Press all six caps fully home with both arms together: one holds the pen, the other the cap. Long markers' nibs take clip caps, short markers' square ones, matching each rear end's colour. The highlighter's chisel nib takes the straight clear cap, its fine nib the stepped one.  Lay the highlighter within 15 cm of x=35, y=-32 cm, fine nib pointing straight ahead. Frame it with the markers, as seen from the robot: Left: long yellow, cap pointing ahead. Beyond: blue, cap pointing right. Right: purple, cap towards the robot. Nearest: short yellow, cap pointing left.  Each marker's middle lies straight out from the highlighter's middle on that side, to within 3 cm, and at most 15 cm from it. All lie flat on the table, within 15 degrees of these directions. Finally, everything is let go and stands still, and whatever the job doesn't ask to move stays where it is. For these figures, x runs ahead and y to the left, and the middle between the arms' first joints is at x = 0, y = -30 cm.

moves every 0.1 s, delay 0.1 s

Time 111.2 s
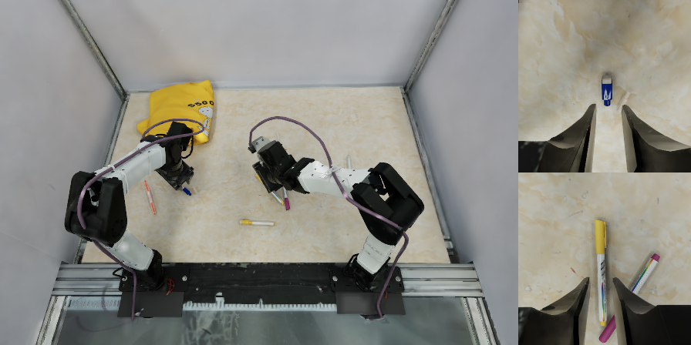C560 R494724373462577551580500560023 L423724372475594522566500575024

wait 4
R500507499499498500500
R499512498500497500500
R498518498500497500500
R498519497500496500500
R500521495499496499500
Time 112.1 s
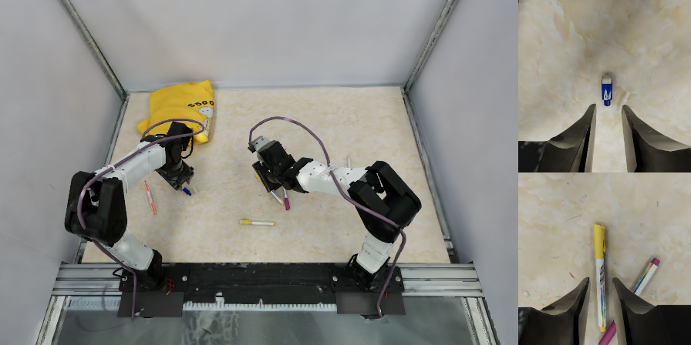C560 R493725375462577551581500559023 L423724372475594522566500575024

R501521493499496499500
R502519493499496499500
R502515493499496499500
R502515493499496499500
R502515493499497499500
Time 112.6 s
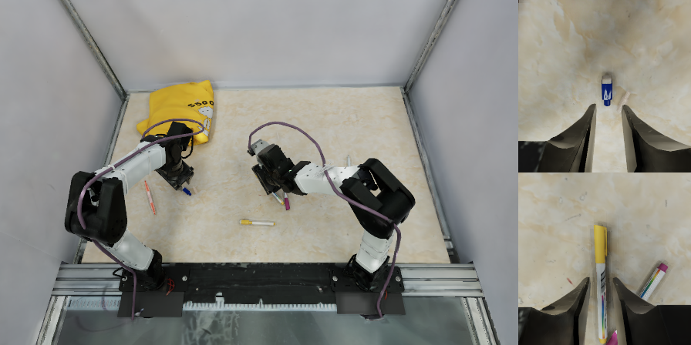C560 R492730375461577551580500560023 L423724372475594522566500575024

R503517492499497499500
R504515492499497499500
R504512492499497499500
R503509493499497499500
R503508493499497499500
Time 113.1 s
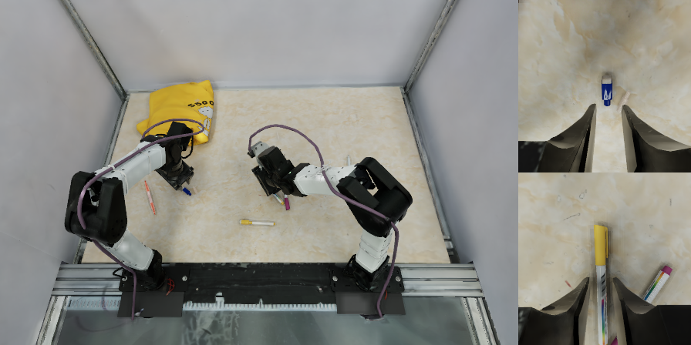C560 R492732375461577551580500560023 L423724372475594522566500575024

R504508492499497499500
R504509492498497499500
R504508493498498499500
R502503496
R501502498
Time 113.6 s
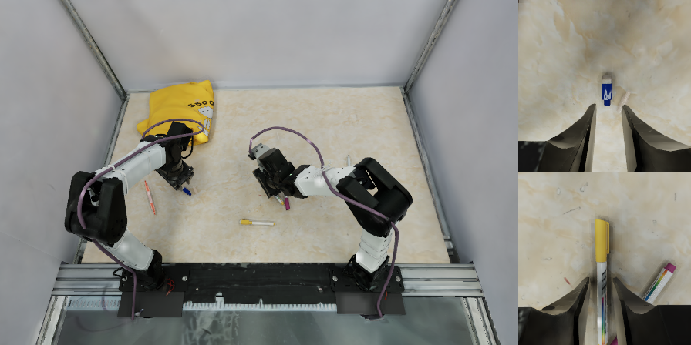C560 R493733374461577550579500562023 L423724372475594522566500575024

R502502498
R502502498
R502502497
R502502497
R502502497
R502502498
R502502498
R502502498
R502502498
R502502498499500499476
R502502498499500499476
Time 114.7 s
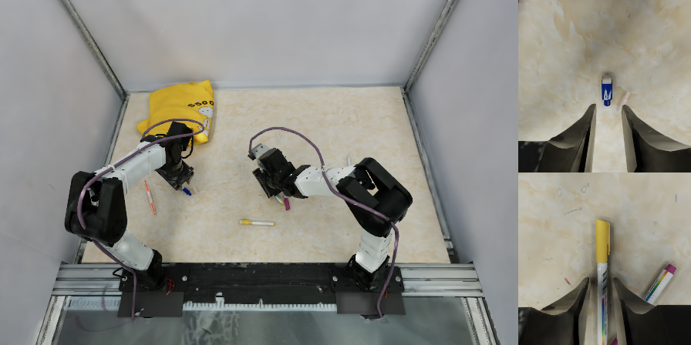C560 R493733374460577550579500562019 L423724372475594522566500575024

R501502497499499499485
R500502496499499499491
R500502496499499499491
R500502496499499499491
R501502497
R501502498
R501496498
R501490498
R501476498
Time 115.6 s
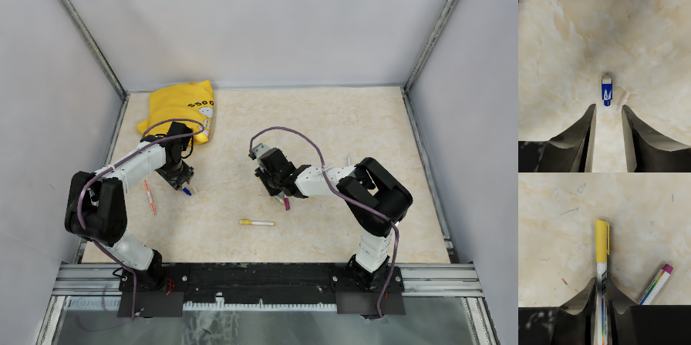C560 R493733374461577550579500562009 L423724372475594522566500575024

R501463499
R492456503501504501491
R482451508504508503491
R465456513507515505491
R455463514508522505491
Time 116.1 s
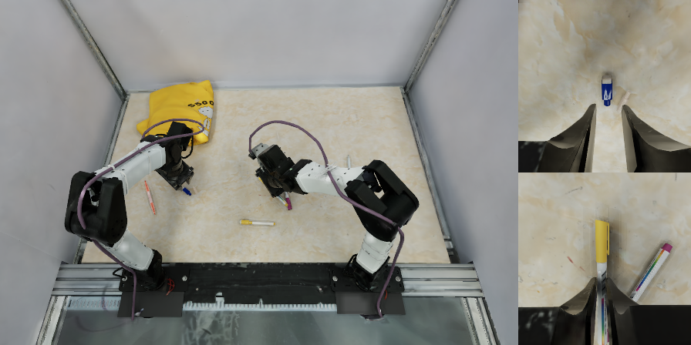C560 R495729370466583544579500561009 L423724372475594522566500575024

R452472516508528505491
R454483517507531504491
R458488517506534504491
R457486518507535504491
R455483518508536505491
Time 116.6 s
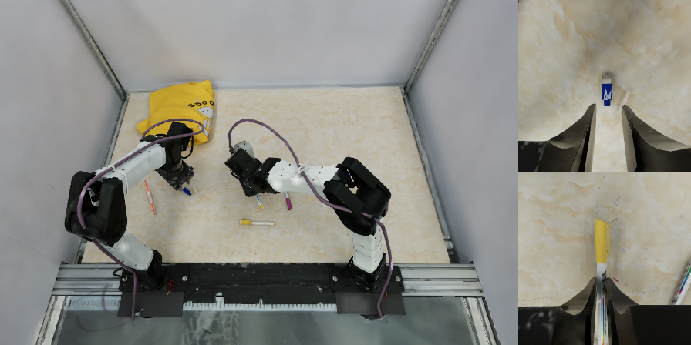C560 R478726369479583552592498540009 L423724372475594522566500575024

R455483517509536505491
R470485514508528504491
R479491513508524503491
R486496512508521502491
R486500514508516503491
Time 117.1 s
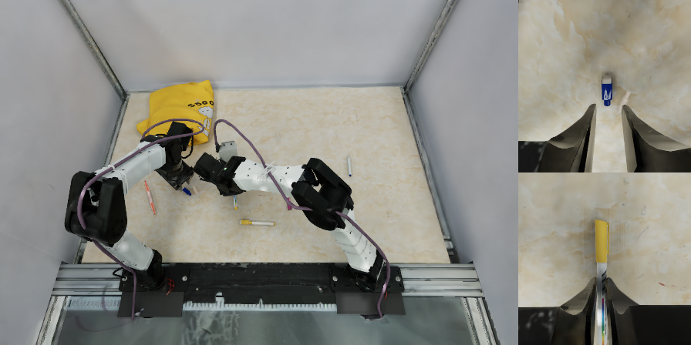C560 R466727370496582557599497511009 L423724372475594522566500575024

R486503513509511503491
R490502511508507503491
R490498513509506504491
R489498513509505504491
R489497513509504504491
